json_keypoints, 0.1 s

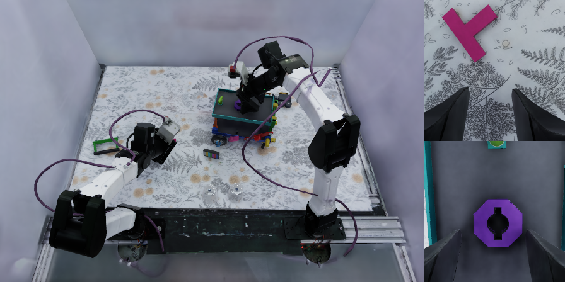R 391 -70 197, 13 66 -74, 98 -22 -2, 57. L 283 229 60, 65 -28 -70, -58 -78 -22, 37. Camera -194 36 937, 50 1 -86, 0 -100 -1
{"right": {"points": [375.5, -149.5, 285.8, 353.3, -62.0, 197.8, 428.3, -78.7, 195.9]}, "left": {"points": [205.1, 263.0, 144.7, 266.5, 206.5, 53.9, 299.7, 251.4, 66.5]}}

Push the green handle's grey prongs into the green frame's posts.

{"right": {"points": [375.4, -155.9, 307.7, 354.2, -65.8, 222.0, 430.0, -81.4, 221.8]}, "left": {"points": [217.6, 293.6, 156.9, 259.8, 236.9, 55.7, 301.5, 274.0, 68.5]}}
